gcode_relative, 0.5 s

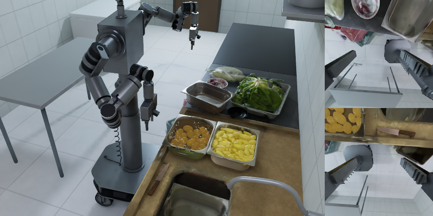R 318 -450 292, 0 -1 -100, -3 -100 1, 78. L 399 436 391, 0 0 -100, 0 -100 0, 78. Base. Camera 687 -1605 1222, -21 80 -56, 97 25 0

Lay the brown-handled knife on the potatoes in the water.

M100 (base) 23.6 5.7 0.9
